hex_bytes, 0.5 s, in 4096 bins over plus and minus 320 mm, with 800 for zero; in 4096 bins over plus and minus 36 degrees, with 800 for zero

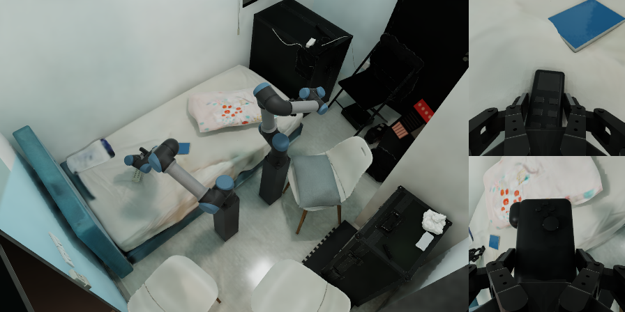R 428 1991 1751, -63 75 17, 77 63 7, 73. L -625 2323 1510, 41 73 55, 80 0 -60, 44. Camera 2775, 1 83 55, 100 -1 0

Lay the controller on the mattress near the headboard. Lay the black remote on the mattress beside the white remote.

8315AAB969BD57D5029C87EA8018177F780280A2DC
